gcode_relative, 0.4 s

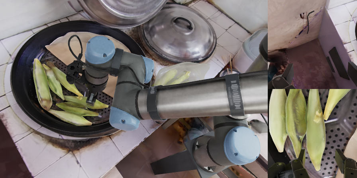R 379 -76 82, 4 6 -100, 83 -55 0, 53. L 375 527 420, 48 -3 -87, -2 -100 2, 88. Camera 71 0 756, 38 -32 -87, -37 -91 18

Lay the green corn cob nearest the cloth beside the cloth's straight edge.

T1 G91 G1 X-2.7 Y1.2 Z-39.4 A-2.9 B1.8 C0.9 S53.4
